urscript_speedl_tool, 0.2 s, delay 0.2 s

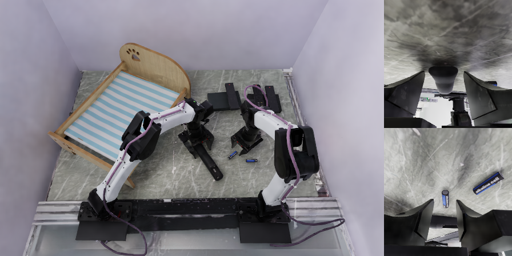R 217 922 429, 1 100 2, 63 1 -78, 41. L 56 944 430, 13 97 -20, 85 -1 52, 72. Camera 958, 1 86 50, 100 -2 0

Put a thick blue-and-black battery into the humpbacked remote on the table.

speedl(in_tool([-0.003, 0.001, 0.043, 0.00, 0.00, 0.00]), a=5) # right
rq_move(136) # right
speedl(in_tool([0.000, 0.000, 0.000, 0.00, 0.00, 0.00]), a=5) # left
rq_move(255) # left
